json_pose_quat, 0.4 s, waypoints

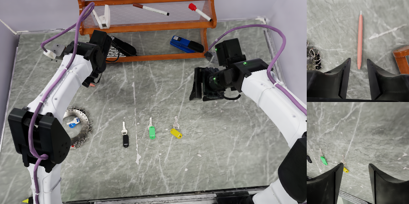R 378 -180 79, 22 35 -91, 2 -93 -36, 53. L 490 248 68, 26 66 -71, 92 -39 -1, 36. Camera 147 -5 748, 31 -1 -95, -7 -100 -1
{"right": {"position": [0.378, -0.180, 0.079], "rotation": [0.182, -0.977, 0.010, -0.112], "gripper": 0.053}, "left": {"position": [0.490, 0.248, 0.068], "rotation": [0.218, -0.771, -0.509, -0.315], "gripper": 0.036}}

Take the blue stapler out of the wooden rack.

{"right": {"position": [0.462, -0.216, 0.110], "rotation": [0.304, -0.873, -0.159, -0.346], "gripper": 0.054}, "left": {"position": [0.490, 0.248, 0.067]}}
